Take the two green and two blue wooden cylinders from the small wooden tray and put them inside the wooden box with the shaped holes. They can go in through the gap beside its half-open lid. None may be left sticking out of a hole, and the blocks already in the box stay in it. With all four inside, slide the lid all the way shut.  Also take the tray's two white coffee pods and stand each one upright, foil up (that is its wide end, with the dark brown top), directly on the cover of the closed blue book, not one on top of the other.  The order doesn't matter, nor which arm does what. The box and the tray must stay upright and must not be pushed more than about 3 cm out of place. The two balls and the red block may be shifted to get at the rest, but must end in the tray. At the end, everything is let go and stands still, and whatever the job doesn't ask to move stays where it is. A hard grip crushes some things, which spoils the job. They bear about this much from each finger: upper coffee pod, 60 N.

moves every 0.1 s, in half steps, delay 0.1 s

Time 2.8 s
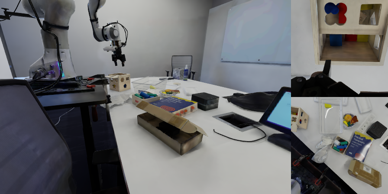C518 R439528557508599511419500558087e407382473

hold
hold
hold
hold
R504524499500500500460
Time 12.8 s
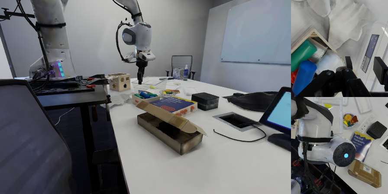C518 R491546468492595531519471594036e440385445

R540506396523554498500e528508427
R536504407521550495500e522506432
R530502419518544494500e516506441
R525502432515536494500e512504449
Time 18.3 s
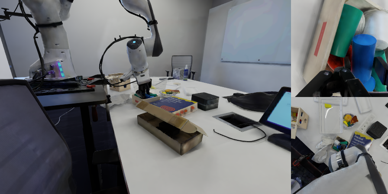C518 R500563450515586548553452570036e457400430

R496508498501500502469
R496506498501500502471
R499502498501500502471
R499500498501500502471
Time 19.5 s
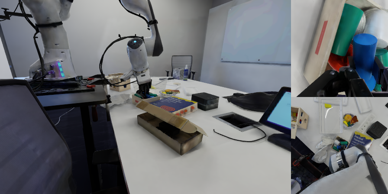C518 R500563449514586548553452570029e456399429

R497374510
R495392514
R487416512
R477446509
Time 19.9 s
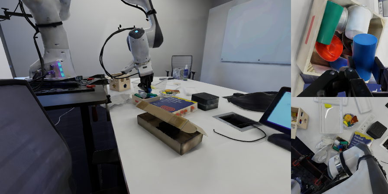C518 R503552449515586548553451570029e451392429

R475464506
R478472504
R481472504
R485472503
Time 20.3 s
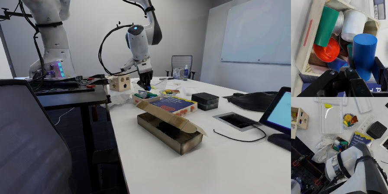C518 R501549449515586548553452570029e448389429

R492476503
R496484501
R499492498
hold
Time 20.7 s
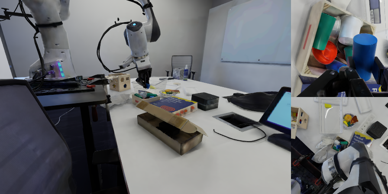C518 R500546450514586549553452570029e446386429

R502506496
R503508498
R503506500
R504506502
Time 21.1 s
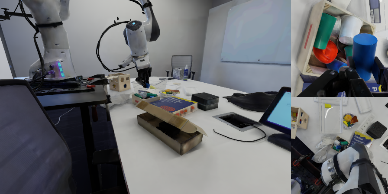C518 R500545449515586548553452570029e445386429

R504506502
R504506502
R504506502
R504506502
R504506502
R503506500
R503504500
hold
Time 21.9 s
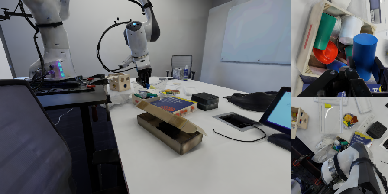C518 R500546449514586549553452570029e445386429

hold
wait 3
R499498508500496497490e498498504
R498494534499484496490e496498515
R494490569497464492490e492496536
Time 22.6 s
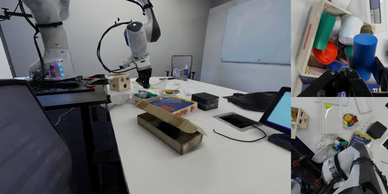C518 R500546450514586549553452570029e446386430

R486484612492440489490e484494556
R475478652490420483490e475492578
R460472686489402478490e464490593
R442466709488388474490e452488600
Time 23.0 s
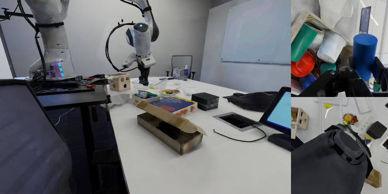C518 R498545467503587550526451583029e444386438

R421460720488378469490e437486603
R401456724490370465490e425482600
R379452720492366462490e413480594
R363448712495366459490e404480585
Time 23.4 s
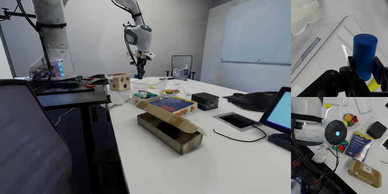C518 R484541504483590541465456582029e436386454

R350448697499370458490e400480573
R341448679502376459490e398480560
R343450655504384462490e403482547
R351454629507396465490e413484534
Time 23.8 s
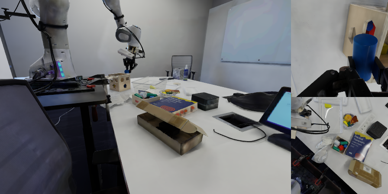C518 R458535536476594525414468539029e422384467

R373458601508412470490e427486522
R402464572508430477490e441486511
R440470544507452482490e461488501
R478478521506472488490e479490495
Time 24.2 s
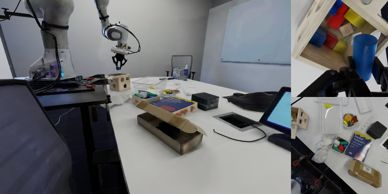C518 R435530553479596517402479497029e411383473

R503482508504486492490
R513484501505492494490
R513484501505494496490
R507484502505496496490
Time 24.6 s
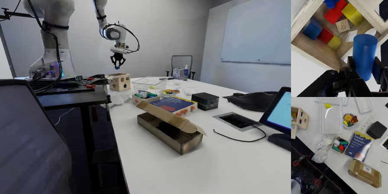C518 R433530554480597516402481490029e409383473

R504484502505496496490
R504486502
R502490499
R499494496
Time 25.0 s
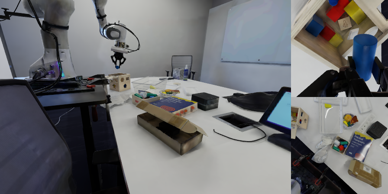C518 R434528555481597517402483487029e408382473

R498498494
R498502494
R498502497
hold
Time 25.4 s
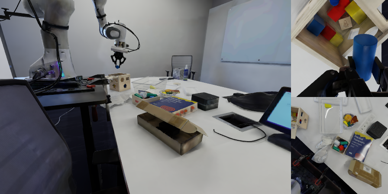C518 R435528555481597517402483487029e408382472

hold
hold
hold
hold
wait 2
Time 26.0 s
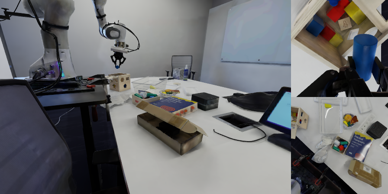C518 R434528555481597517402483487029e408382472

R500524500
R500548500
R500572500
R502590503
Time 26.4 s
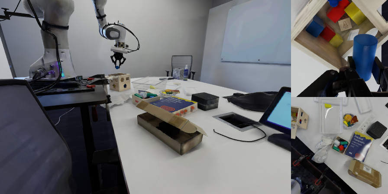C518 R434530554481597518402484487029e409383474

R504600505499500498490
R505602511
R505602516
R506596518
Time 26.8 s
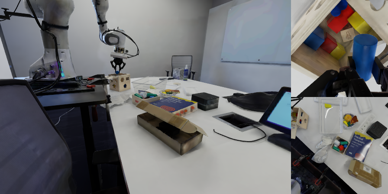C518 R434541552482597517402484487029e412388478

R506578518
R507570517
R506560518503500500490
R506556518
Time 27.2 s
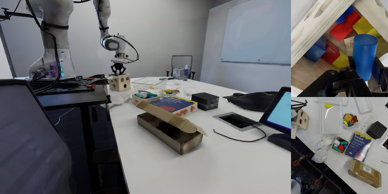C518 R434551552482597517402485486029e416395483

R505552516
R505548514
R504544512
R504542512
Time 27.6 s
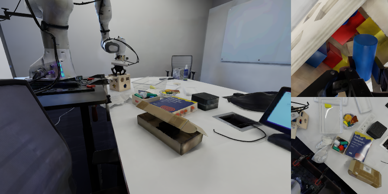C518 R434554553483597517402485486029e417398485

R504542512
R504542512
R503538510
R503532510
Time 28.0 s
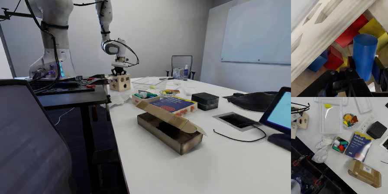C518 R434557553483597517402485486029e418400486

R503528510
R503524510
R504522509
R503520508
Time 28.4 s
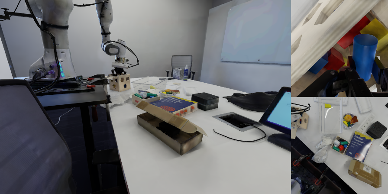C518 R434559554482597518402485486029e419402487

R504516505
R502510503
hold
hold
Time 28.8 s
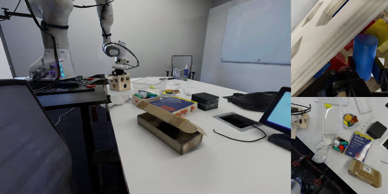C518 R435561554482597518402484486029e419404488

R499494498
R499494498
R498496497
R498496497
R498496497
R498496497
R498496497
R498496497
R498496497
R498496497
R498496497
R498496497
R498496497
R500496497
hold
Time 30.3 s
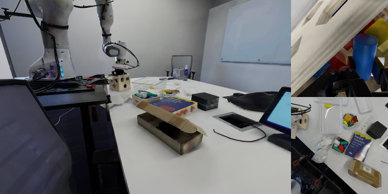C518 R434561554482597518402484486029e419404488

hold
R502500499499500498514
R502500499499500498509
R502502499499500498509
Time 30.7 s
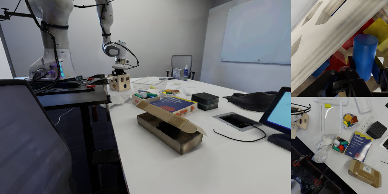C518 R434561554482597518402485486034e419404488

hold
hold
hold
hold
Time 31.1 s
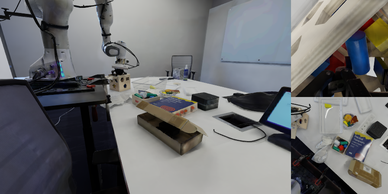C518 R434561554483597517402485486037e419404488

hold
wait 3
R498480501
R500462500
R498424501
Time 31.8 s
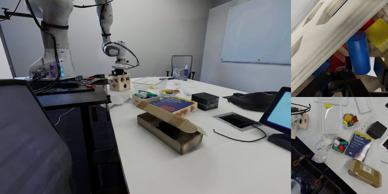C518 R435560555484597518402486487037e417402487

R496392498
R492366493
R489352488
R488390484496498505500
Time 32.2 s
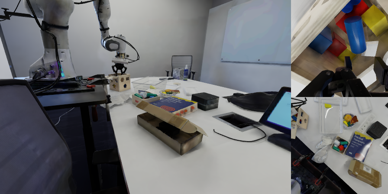C518 R436547557485597519402487487037e414395483

R487434479496498505500
R489476478495498504500
R494500482495496504500
R495506486495496504500
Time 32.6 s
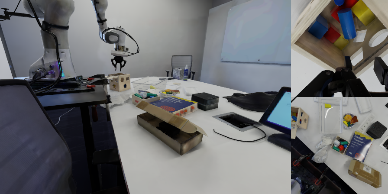C518 R435535555484597519402486488037e410386477

R497504492
hold
hold
hold
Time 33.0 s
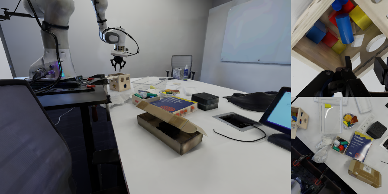C518 R434536554483597517402485486037e410386477

R504498505
R504498505
R504498505
R501500504
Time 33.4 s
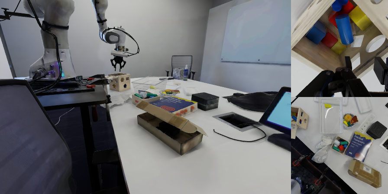C518 R434536554483597517402485486037e410386477

R500500503
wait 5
R504502499e503502500
R523504488500494497500e512502496
R553508471501488494500e526502491
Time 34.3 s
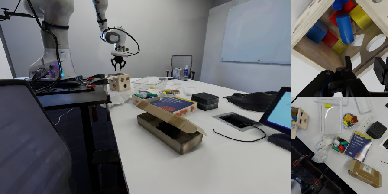C518 R435536554483597517402485486037e411386476

R587512449502478489500e540502483
R614516426501470487500e554502475
R634520402501462484500e564502465
R646522381500456483500e571502458
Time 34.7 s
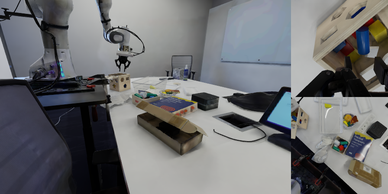C518 R448536547486598516403489477037e416386474

R650524363500450483500e577502449
R649524348499446481500e577502439
R644524335499442481500e576502432
R633524326499440481500e572502425
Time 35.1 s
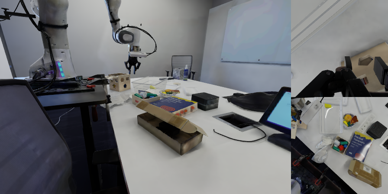C518 R473539525490599511411496454037e428386465

R621524320498438484500e567502419
R602522318499438486500e560502416
R587522322499438488500e553502414
R571520329499440488500e543502414
